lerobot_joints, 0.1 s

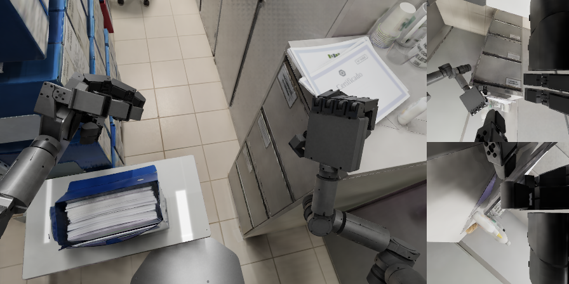R joints 121 -68 27 91 -97 -74 -135, 456 -452 643, 30 -89 -35, -8 34 -94, 4, tips -111 -55 139, -107 -73 120, -61 -60 82, -51 -80 42, -35 -101 41. L joints -151 -83 -68 107 -17 -92 92, 491 75 716, -26 -93 -27, 55 9 -83, 63, tips -107 48 147, -130 113 147, -108 132 148, -47 84 40, -29 104 40. Camera 175 27 1191, 42 -19 -89, -22 -97 11
{"right_j1.pos": 121.4, "right_j2.pos": -67.6, "right_j3.pos": 27.2, "right_j4.pos": 91.0, "right_j5.pos": -96.6, "right_j6.pos": -73.8, "right_j7.pos": -135.4, "right_grip.pos": 2, "right_thumb_x.pos": -110.8, "right_thumb_y.pos": -55.5, "right_thumb_z.pos": 138.6, "right_index_x.pos": -106.9, "right_index_y.pos": -72.6, "right_index_z.pos": 119.7, "right_middle_x.pos": -61.1, "right_middle_y.pos": -59.7, "right_middle_z.pos": 82.5, "right_ring_x.pos": -51.4, "right_ring_y.pos": -80.1, "right_ring_z.pos": 42.1, "right_little_x.pos": -35.0, "right_little_y.pos": -101.4, "right_little_z.pos": 41.0, "left_j1.pos": -151.3, "left_j2.pos": -82.8, "left_j3.pos": -68.1, "left_j4.pos": 107.3, "left_j5.pos": -17.0, "left_j6.pos": -92.1, "left_j7.pos": 92.4, "left_grip.pos": 38, "left_thumb_x.pos": -107.5, "left_thumb_y.pos": 48.3, "left_thumb_z.pos": 146.8, "left_index_x.pos": -130.4, "left_index_y.pos": 113.1, "left_index_z.pos": 147.2, "left_middle_x.pos": -108.1, "left_middle_y.pos": 132.4, "left_middle_z.pos": 147.7, "left_ring_x.pos": -46.9, "left_ring_y.pos": 83.8, "left_ring_z.pos": 40.2, "left_little_x.pos": -28.8, "left_little_y.pos": 103.7, "left_little_z.pos": 40.0}

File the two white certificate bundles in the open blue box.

{"right_j1.pos": 122.7, "right_j2.pos": -67.7, "right_j3.pos": 26.7, "right_j4.pos": 90.8, "right_j5.pos": -97.3, "right_j6.pos": -72.5, "right_j7.pos": -138.2, "right_grip.pos": 0, "right_thumb_x.pos": -111.1, "right_thumb_y.pos": -55.4, "right_thumb_z.pos": 138.6, "right_index_x.pos": -106.4, "right_index_y.pos": -72.1, "right_index_z.pos": 119.0, "right_middle_x.pos": -61.1, "right_middle_y.pos": -59.7, "right_middle_z.pos": 82.5, "right_ring_x.pos": -51.6, "right_ring_y.pos": -80.2, "right_ring_z.pos": 41.6, "right_little_x.pos": -35.1, "right_little_y.pos": -101.5, "right_little_z.pos": 40.6, "left_j1.pos": -151.3, "left_j2.pos": -82.8, "left_j3.pos": -68.1, "left_j4.pos": 107.3, "left_j5.pos": -17.0, "left_j6.pos": -92.1, "left_j7.pos": 92.4, "left_grip.pos": 37, "left_thumb_x.pos": -107.4, "left_thumb_y.pos": 48.4, "left_thumb_z.pos": 146.7, "left_index_x.pos": -129.8, "left_index_y.pos": 112.4, "left_index_z.pos": 147.2, "left_middle_x.pos": -107.4, "left_middle_y.pos": 131.6, "left_middle_z.pos": 147.7, "left_ring_x.pos": -46.9, "left_ring_y.pos": 83.8, "left_ring_z.pos": 40.3, "left_little_x.pos": -28.9, "left_little_y.pos": 103.8, "left_little_z.pos": 40.1}
